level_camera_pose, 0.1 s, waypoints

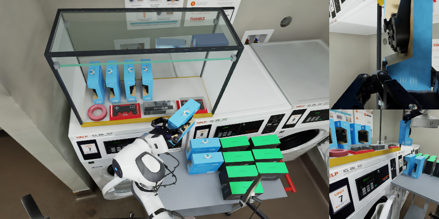R 104 775 485, 63 27 72, -75 1 66, 55. Camera 1028, 5 81 58, 100 -7 0
R526694371563527572425501566055

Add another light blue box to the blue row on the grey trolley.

R528695362574525563435500576015
